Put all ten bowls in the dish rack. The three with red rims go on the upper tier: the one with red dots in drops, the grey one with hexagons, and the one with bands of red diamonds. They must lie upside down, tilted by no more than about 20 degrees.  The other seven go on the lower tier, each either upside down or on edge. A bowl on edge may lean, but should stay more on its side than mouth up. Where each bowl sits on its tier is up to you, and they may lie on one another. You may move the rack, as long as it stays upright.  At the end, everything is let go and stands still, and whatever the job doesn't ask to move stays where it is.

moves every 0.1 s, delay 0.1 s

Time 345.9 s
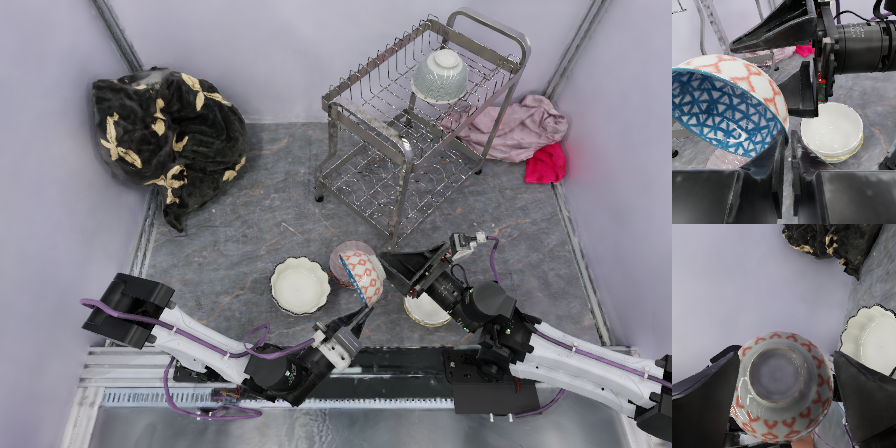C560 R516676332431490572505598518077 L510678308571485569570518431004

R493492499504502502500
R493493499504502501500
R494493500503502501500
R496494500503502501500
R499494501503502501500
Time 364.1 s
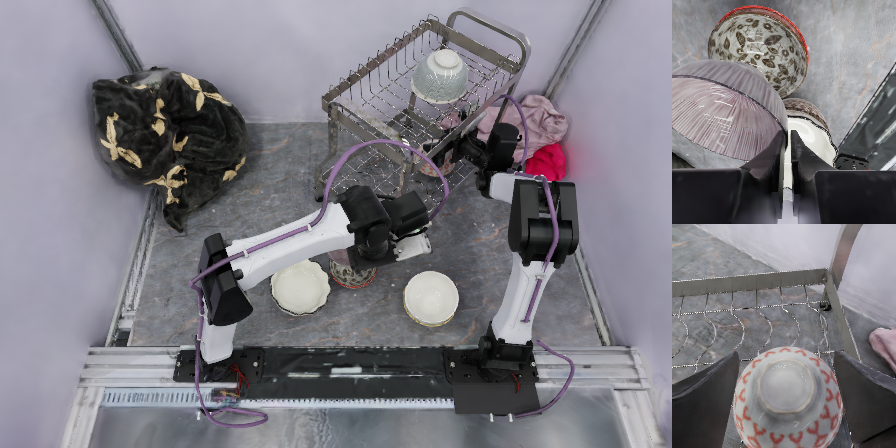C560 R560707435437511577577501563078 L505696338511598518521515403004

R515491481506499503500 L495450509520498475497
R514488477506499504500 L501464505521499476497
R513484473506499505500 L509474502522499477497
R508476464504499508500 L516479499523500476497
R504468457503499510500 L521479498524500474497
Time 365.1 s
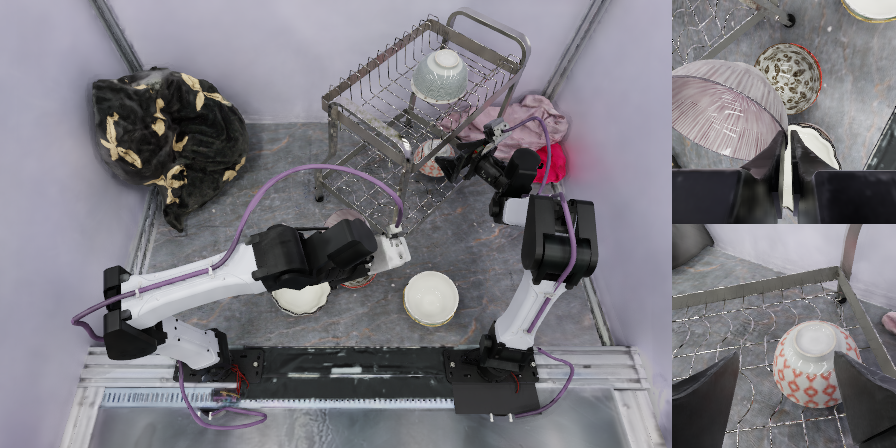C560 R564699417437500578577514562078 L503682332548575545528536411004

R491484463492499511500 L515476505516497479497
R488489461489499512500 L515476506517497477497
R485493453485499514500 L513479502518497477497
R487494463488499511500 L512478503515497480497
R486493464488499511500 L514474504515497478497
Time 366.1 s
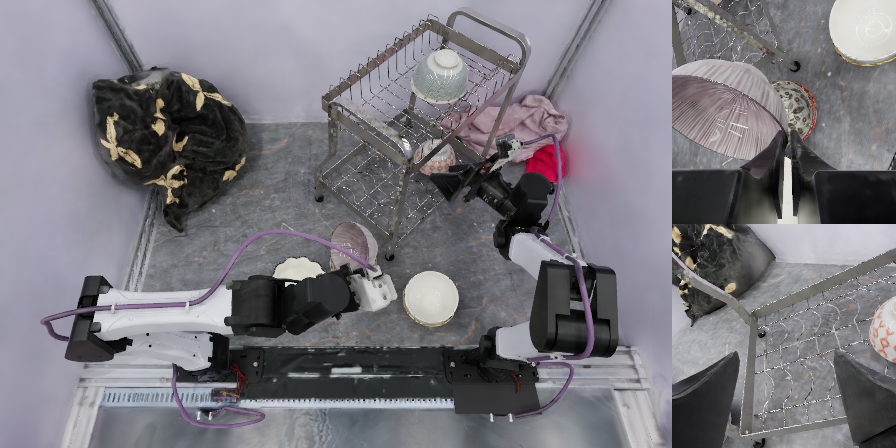C560 R554684390435497576567545559078 L506684325567547557536547419004

R483503456481501517500 L509472496516493472497
R483506456480500517500 L507471496514492472497
R484509458480501517500 L504470497512492472497
R482509459480500517500 L503470496511492473497
R481510460480500517500 L501471495509492473497
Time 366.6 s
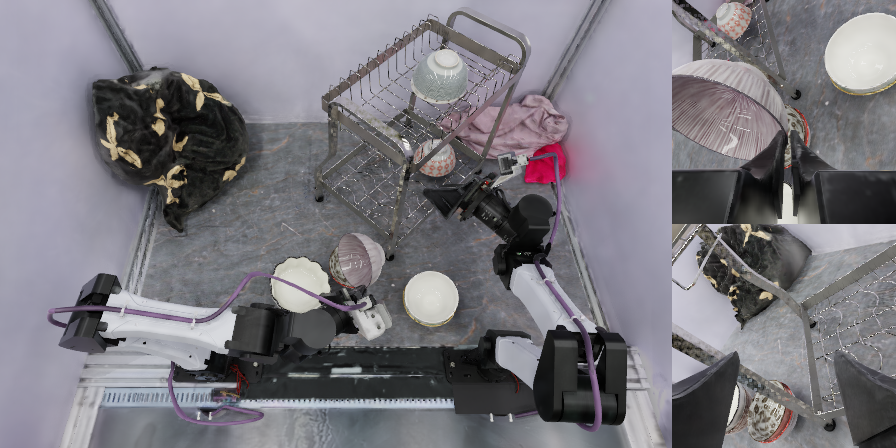C560 R546678373434494575555564554078 L509685319574526562544551426004

R482512464480500516500 L500472495508492474497
R482513465479500516500 L501475494506492476497
R482514466479500517500 L501479493505492477497
R484516470479500515500 L500482494504493480497
R485517469479500516500 L499485493503494480497
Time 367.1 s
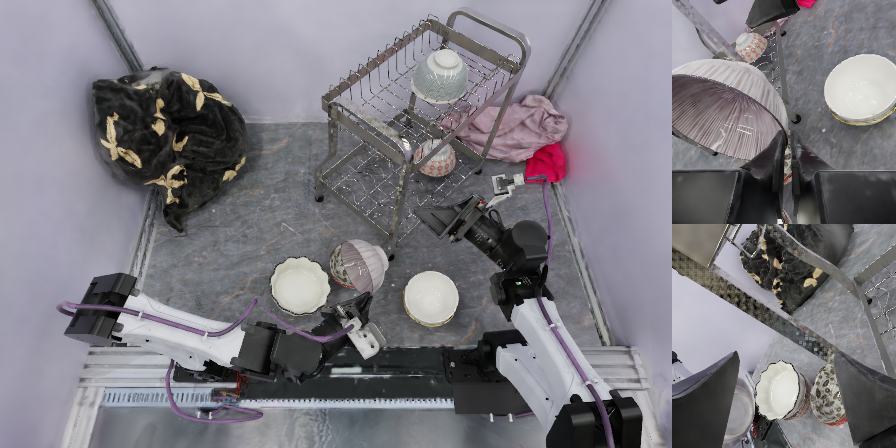C560 R535673355430491571536581546078 L512682314575506566557547432004

R485516470478500516500 L498485493502494480497
R488518475480501514500 L497486494501495482497
R490519477480501513500 L496487495500496483497
R494518482481502511500 L495486497500496485497
R495521485481502510500 L495488497500497486497
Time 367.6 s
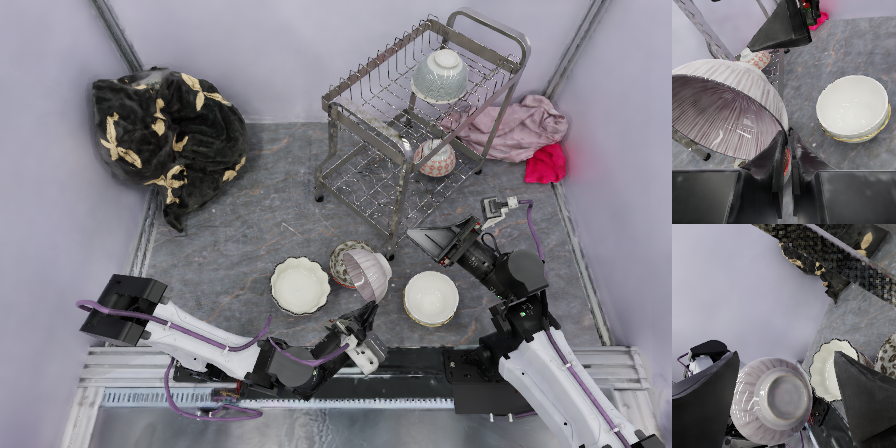C560 R529669341427486567516592537078 L513681311572495569565540436004

R498521491484502507500 L495491498500498489497
R500522495486503505500 L495493499500499491497
R500522497487503504500 L494493500500499492497
R499520495489502503500 L495494499501499493497
R499519496490501503500 L495496498501500495497
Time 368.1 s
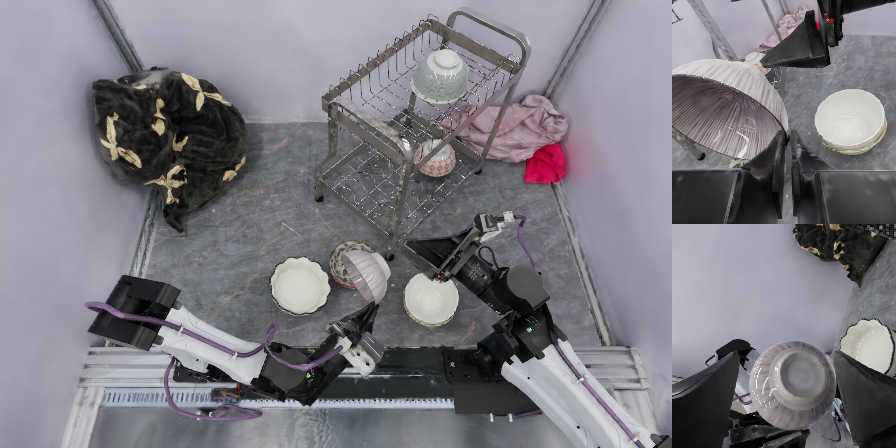C560 R527668335427486566505596526078 L513680310570490571569535437004

R500519498491502502500 L495497498501500495497
R500520499492502502500 L495497500501500496497
R499519497492501501500 L495497500501500496497
R499519498493501501500 L495498500501500497497
R500519501494502500500 L495498500501500497497
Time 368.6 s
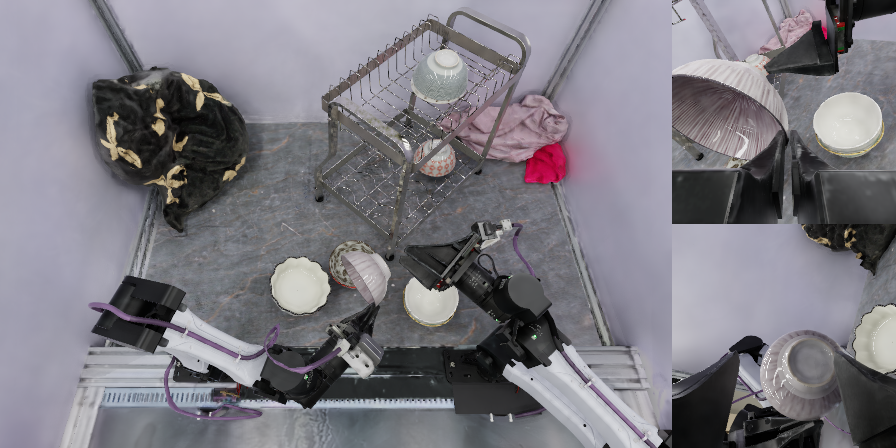C560 R526668331426485566499598521078 L513680309569489571570534437004

R500519503495502499500 L496498500
R500520505495502498500 L498497500
R500520506496502497500 L499496500
R500519505496502497500 L500497500
R500519505497502497500
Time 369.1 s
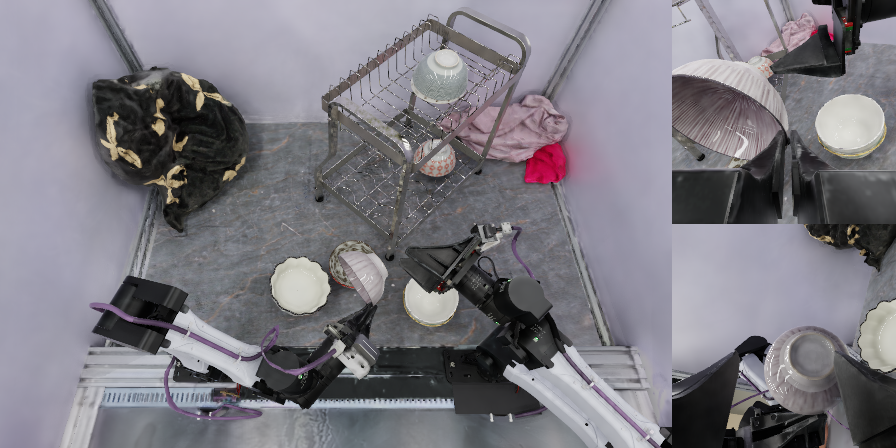C560 R526668331427485566497598519078 L512679309569487571571533438004

R500516504497502497500
R500510503
R500503501
hold
hold
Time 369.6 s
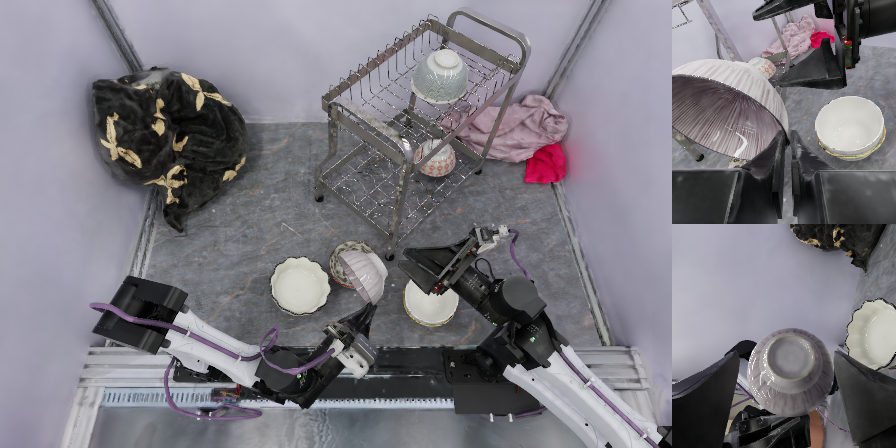C560 R527673332428489568500599516078 L512679309569486571571533438004

hold
hold
R495500500
R490501502
R482501504502501499500
R479500508502502498500
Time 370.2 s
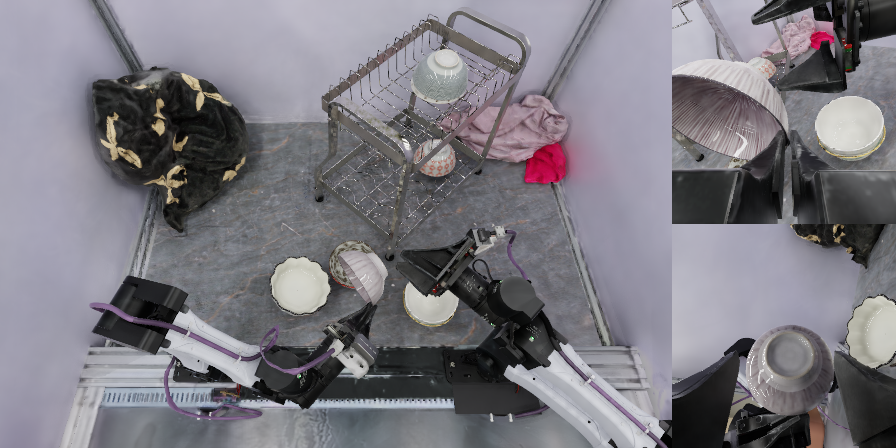C560 R524674331426490567500599515078 L512679309569486571571533438004

R480497510504504499500
R485493510505505501500
R490488508506505503500
R492487505506505503500
R493488505505504503500
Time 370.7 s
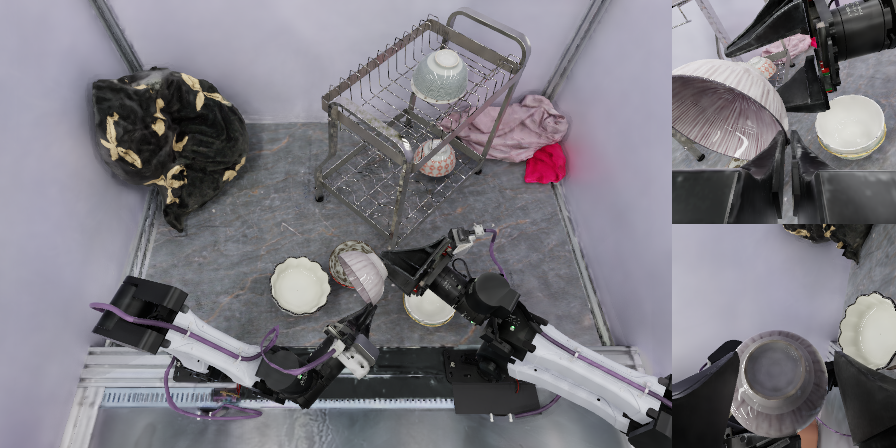C560 R516676333426494567504599514078 L512679309569486571571533438004

R493491503504503502500
R494492502503503502500
R493492500503502502500
R495492500503502502500
R498492502503502502500
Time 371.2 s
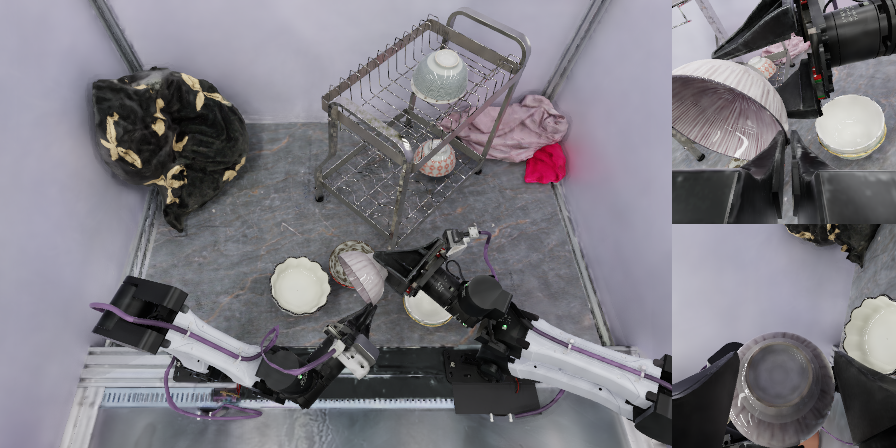C560 R513676332427492568504599515078 L512679309569487571571533438004

R500493503503502501500
R501493502503501501500
R500494501
R500494501
R500494501
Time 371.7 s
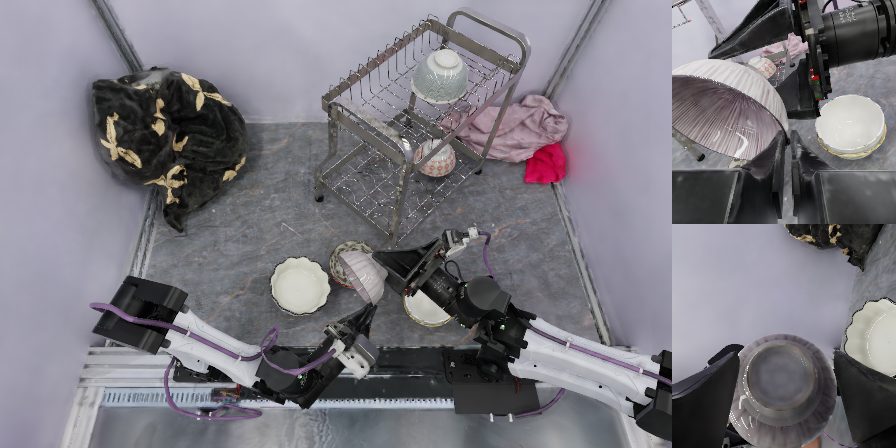C560 R513675332428491569503599517078 L512679309569487571571533438004

R500496501
R500497501
R500498501
R500498501
R500498501
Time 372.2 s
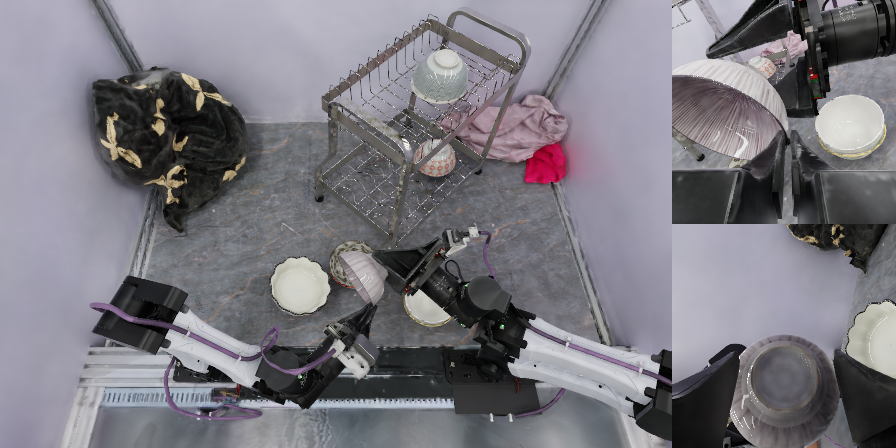C560 R513675333428490569503598518078 L512679309569486571571533438004

R500498501
R500497500
R500497500
R500497500
R500497500
R500497499
R500497499500500501460
R500497499500500501460
R501497500500500501460
R501499501499500500460
R501499500499500500460
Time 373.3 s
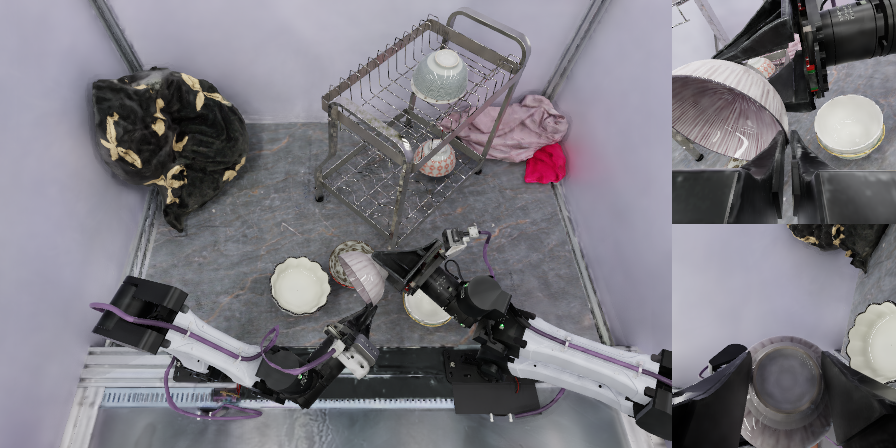C560 R513674333428489569503598518057 L512679309569487571571533437004

R500499499499500500460
hold
hold
hold
hold
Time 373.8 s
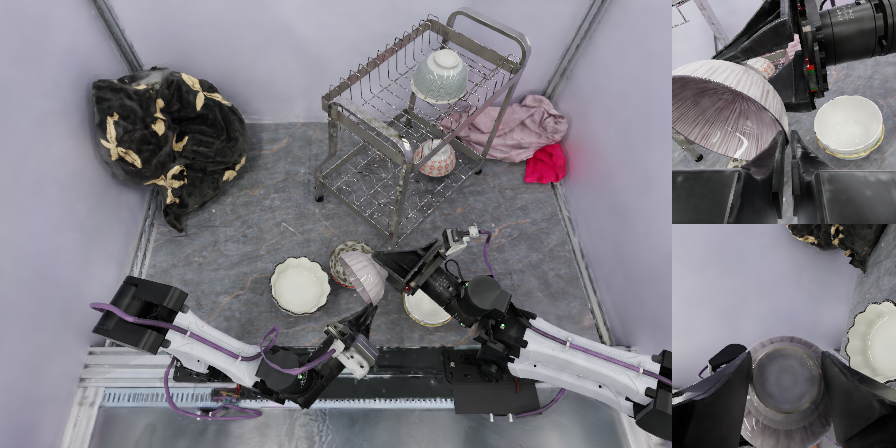C560 R513674332428490569504598518057 L512679309569486571570533437004

L499500500500500500529
L499500500500500500529
L499500500500500500525
R500494500501500503490
R501492500502500504490 L499502501
